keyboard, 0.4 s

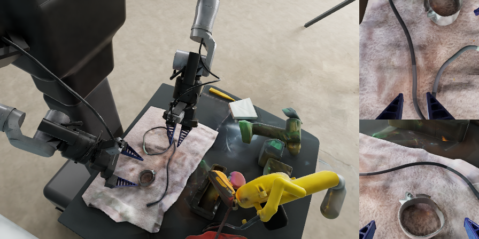R -135 749 373, 84 53 -9, -11 0 -99, 88. L -19 751 481, -24 74 -63, -93 0 36, 26. Camera 804, 0 79 62, 100 0 0

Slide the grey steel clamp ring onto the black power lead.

R> d3 f5 s1 x5 L> f2 s2 x1
